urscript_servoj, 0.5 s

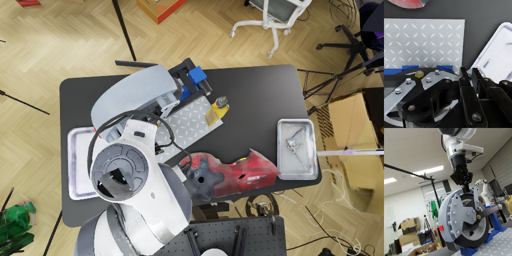R joints 75 -8 -51 -131 -4 132 1, 478 219 325, 7 6 -100, -44 90 2, 13. Camera 461 135 904, 15 -15 -98, -13 -98 13
servoj([1.3094, -0.1309, -0.8820, -2.2884, -0.0701, 2.2954, 0.0120])
rq_move(218)

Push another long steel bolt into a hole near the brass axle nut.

servoj([1.3236, -0.0046, -0.8968, -2.1989, 0.0340, 2.2767, -0.0684])
rq_move(255)
